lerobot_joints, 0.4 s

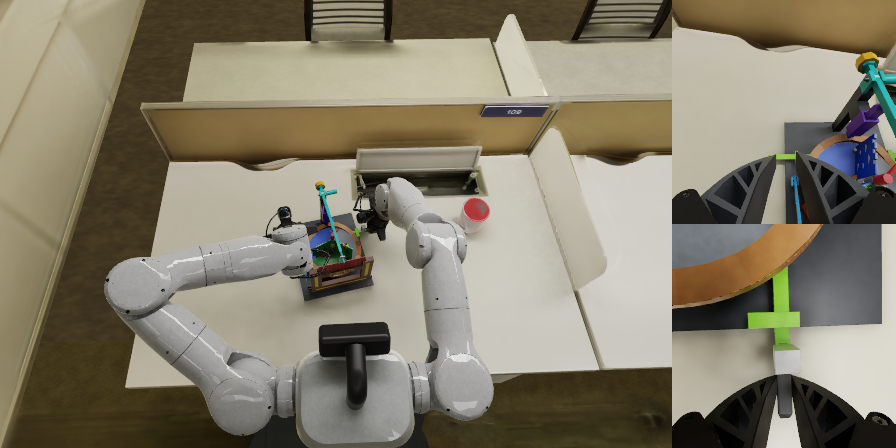R joints 12 -90 -82 -52 86 -9 44, 563 -116 26, 10 21 -97, 97 18 14, 11. L joints -37 -44 30 -127 -160 -6 73, 447 149 254, 63 12 -77, 21 -98 1, 25. Camera -106 45 1272, 48 -3 -87, -4 -100 1
{"right_j1.pos": 11.7, "right_j2.pos": -90.1, "right_j3.pos": -82.5, "right_j4.pos": -52.0, "right_j5.pos": 85.7, "right_j6.pos": -9.5, "right_j7.pos": 43.6, "right_grip.pos": 12, "left_j1.pos": -37.4, "left_j2.pos": -44.2, "left_j3.pos": 29.7, "left_j4.pos": -127.0, "left_j5.pos": -159.6, "left_j6.pos": -6.4, "left_j7.pos": 73.1, "left_grip.pos": 28}

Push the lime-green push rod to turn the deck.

{"right_j1.pos": 11.6, "right_j2.pos": -90.2, "right_j3.pos": -81.9, "right_j4.pos": -51.9, "right_j5.pos": 86.1, "right_j6.pos": -10.1, "right_j7.pos": 43.8, "right_grip.pos": 7, "left_j1.pos": -37.4, "left_j2.pos": -44.2, "left_j3.pos": 29.7, "left_j4.pos": -127.0, "left_j5.pos": -159.6, "left_j6.pos": -6.4, "left_j7.pos": 73.1, "left_grip.pos": 29}
